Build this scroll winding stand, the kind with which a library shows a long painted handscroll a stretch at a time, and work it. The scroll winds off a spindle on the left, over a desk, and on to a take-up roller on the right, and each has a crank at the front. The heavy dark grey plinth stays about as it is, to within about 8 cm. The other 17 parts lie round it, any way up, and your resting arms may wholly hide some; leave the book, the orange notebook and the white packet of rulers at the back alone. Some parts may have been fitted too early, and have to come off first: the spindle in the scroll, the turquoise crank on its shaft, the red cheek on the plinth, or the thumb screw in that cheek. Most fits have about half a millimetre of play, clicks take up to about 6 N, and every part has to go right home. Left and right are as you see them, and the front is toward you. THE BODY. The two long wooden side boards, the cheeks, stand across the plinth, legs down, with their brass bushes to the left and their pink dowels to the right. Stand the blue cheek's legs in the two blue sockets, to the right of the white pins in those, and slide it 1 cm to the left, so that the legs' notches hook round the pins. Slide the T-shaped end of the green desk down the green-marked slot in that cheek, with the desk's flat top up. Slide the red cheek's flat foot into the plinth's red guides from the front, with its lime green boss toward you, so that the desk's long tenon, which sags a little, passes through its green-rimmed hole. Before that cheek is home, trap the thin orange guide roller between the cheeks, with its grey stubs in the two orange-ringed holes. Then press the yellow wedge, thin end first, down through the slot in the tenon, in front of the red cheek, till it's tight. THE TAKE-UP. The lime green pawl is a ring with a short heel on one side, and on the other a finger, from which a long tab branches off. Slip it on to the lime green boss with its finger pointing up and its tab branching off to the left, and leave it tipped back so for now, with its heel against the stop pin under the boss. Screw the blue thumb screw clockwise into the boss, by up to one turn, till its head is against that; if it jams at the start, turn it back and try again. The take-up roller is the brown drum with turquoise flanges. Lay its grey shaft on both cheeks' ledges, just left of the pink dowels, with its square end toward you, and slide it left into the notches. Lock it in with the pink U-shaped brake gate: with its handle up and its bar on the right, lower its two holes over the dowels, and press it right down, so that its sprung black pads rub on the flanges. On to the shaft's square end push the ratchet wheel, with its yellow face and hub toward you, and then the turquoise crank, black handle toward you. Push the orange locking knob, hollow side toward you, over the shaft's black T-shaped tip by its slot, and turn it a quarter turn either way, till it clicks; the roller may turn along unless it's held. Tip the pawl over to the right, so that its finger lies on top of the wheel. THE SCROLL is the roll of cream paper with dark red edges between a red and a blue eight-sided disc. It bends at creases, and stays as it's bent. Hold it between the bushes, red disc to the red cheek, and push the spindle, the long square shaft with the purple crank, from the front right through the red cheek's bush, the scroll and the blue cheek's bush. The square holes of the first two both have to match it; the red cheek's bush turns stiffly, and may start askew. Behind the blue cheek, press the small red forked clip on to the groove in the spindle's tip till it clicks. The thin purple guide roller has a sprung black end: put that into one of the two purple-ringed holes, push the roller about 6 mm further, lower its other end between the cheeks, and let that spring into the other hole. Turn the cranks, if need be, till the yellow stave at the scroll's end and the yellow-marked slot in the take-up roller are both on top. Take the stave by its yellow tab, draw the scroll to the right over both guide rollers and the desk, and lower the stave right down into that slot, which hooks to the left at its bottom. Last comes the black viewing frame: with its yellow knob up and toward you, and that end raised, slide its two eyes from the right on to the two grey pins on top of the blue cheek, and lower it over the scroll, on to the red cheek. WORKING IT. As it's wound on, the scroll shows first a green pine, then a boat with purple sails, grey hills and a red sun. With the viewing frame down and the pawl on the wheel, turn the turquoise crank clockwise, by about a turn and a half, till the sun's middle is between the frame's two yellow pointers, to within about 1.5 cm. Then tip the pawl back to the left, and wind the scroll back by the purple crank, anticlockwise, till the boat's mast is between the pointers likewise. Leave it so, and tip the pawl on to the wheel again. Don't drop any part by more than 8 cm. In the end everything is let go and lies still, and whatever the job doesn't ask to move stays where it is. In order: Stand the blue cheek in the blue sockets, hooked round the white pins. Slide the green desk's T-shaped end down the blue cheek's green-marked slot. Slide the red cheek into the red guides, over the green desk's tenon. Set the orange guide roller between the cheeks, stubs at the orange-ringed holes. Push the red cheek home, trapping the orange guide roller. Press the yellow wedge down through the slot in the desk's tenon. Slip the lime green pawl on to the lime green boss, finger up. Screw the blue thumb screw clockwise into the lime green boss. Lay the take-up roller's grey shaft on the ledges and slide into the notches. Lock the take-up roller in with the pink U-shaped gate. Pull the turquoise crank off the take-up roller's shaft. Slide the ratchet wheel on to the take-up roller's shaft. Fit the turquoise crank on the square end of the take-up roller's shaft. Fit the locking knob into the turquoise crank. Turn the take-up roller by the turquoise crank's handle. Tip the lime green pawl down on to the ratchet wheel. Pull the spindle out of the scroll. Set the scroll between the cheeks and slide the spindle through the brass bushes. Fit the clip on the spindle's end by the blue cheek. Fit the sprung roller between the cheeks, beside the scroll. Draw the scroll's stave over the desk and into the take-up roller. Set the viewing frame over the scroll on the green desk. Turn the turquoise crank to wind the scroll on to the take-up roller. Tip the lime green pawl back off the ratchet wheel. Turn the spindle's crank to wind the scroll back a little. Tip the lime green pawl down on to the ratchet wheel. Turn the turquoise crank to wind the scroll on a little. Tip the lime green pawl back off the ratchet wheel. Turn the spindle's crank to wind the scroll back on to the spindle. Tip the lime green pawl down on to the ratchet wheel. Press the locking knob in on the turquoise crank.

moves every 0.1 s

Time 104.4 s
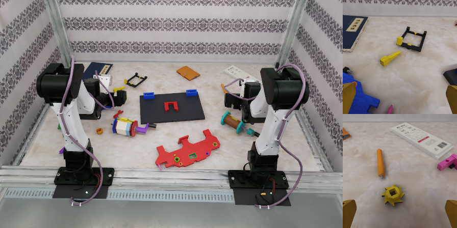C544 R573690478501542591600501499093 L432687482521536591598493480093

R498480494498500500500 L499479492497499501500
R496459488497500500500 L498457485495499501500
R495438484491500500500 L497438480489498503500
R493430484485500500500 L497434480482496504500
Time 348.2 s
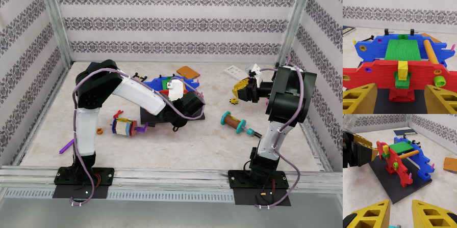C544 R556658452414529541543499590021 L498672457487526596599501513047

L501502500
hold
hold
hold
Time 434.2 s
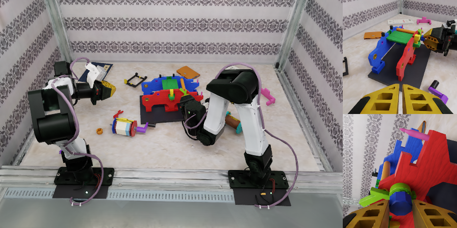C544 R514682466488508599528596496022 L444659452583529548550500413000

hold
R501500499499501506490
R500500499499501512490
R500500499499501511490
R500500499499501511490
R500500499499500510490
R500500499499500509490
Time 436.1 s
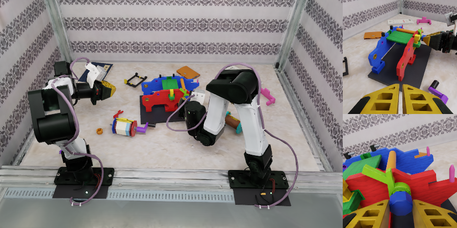C544 R514682466488508599597521510022 L444659452583529548550500413000

R500500499505497462490
R500500499504498479490
R500500499503499487490
R499500499503499491490
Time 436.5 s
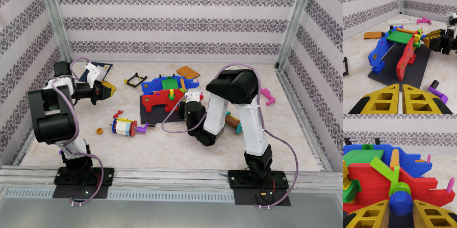C544 R514682466488509599599501512022 L444659452583529548550500413000

R499500499502499493490
R499500500502499495490
R499500500502499495490
R499500499502499496490
R499500499502499496514
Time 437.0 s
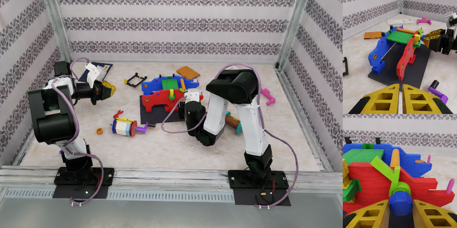C544 R514682466488509599599499512022 L444659452583529548550500413000

R499500499502499496514
R500500499502499496512
R500503499501499495500
R501506499500500495500
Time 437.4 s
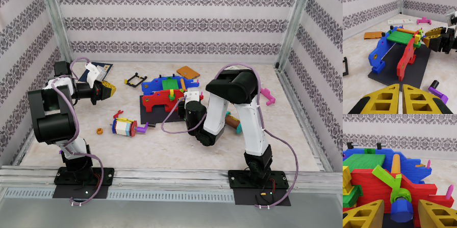C544 R514681466488506599599498512034 L444659452583529548550500413000

R501507499499500496500
R501505499500500502500
R501502499501500508500
R501502499501500512500
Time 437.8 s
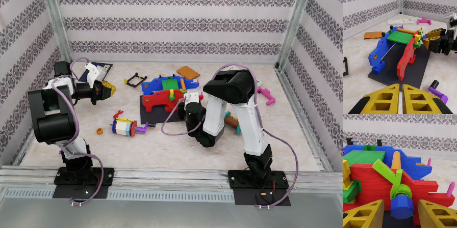C544 R514682466488505599599498512034 L444659452583529548550500413000

R502501499501500515500
R502499499504499491500
R501499499505498465500
R501499499507498443500
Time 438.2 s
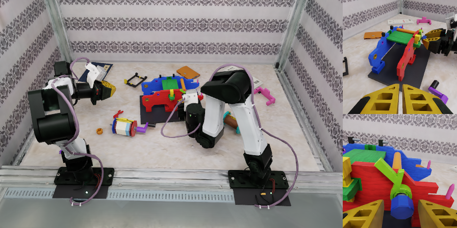C544 R514682466488503599598485512034 L444659452583529548550500413000

R501500499508497431500
R501501499508497425500
R501501498509497422500
R501501498509497421500
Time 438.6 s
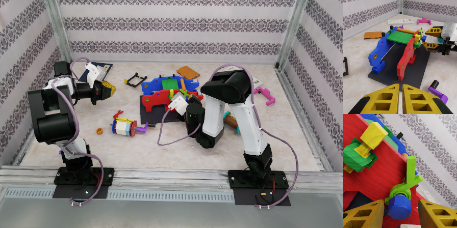C544 R514682466488504599564424511034 L444659452583529548550500413000

R501501498509497420500
R501501500507498443500
R501501501504498465500
R501501500502499483500
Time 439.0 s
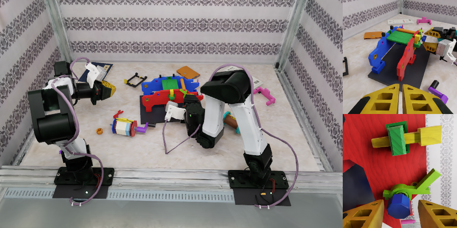C544 R514683466488504599514401506034 L444659452583529548550500413000

R501500500501499492500
R500500500501499497500
hold
hold
